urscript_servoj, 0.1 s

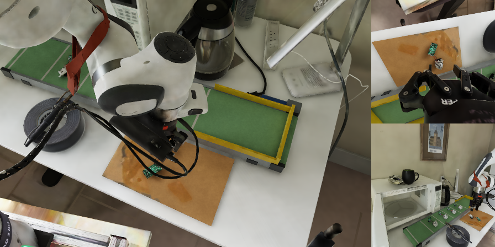R joints -19 8 -20 -149 20 149 -35, 322 -252 90, 0 16 -99, 39 91 15, 66. Camera -52 -413 818, 51 12 -85, 23 -97 0
servoj([-0.3375, 0.1311, -0.3470, -2.5974, 0.3409, 2.6049, -0.6074])
rq_move(64)

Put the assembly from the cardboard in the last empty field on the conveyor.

servoj([-0.3496, 0.1422, -0.3415, -2.5968, 0.3892, 2.6257, -0.6620])
